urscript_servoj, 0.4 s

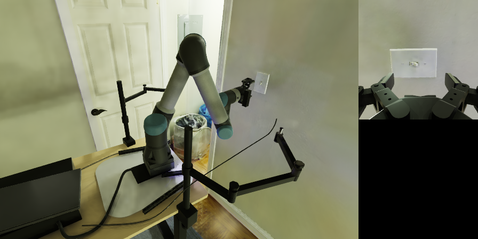R joints -32 -66 130 -244 -45 90, 19 603 295, -21 98 0, -1 0 -100, 85. Camera 785 -245 687, -78 38 -49, 43 90 0
servoj([-0.5645, -1.1471, 2.2689, -4.2620, -0.7917, 1.5776])
rq_move(1)

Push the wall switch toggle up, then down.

servoj([-0.5886, -1.1682, 2.2981, -4.2648, -0.7683, 1.5746])
